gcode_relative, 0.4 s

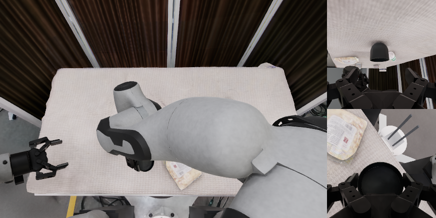R 244 61 101, -49 -13 -86, -73 59 33, 79. L 267 367 125, 38 -79 -48, 91 42 2, 85. Camera 110 -4 879, 41 0 -91, 0 -100 1

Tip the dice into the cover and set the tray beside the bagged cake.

T1 G91 G1 X-23.0 Y-16.0 Z-11.5 A-15.9 B2.0 C-3.6 S39.4
T2 G91 G1 X-0.1 Y0.2 Z-0.4 A0.0 B0.0 C0.0 S85.0
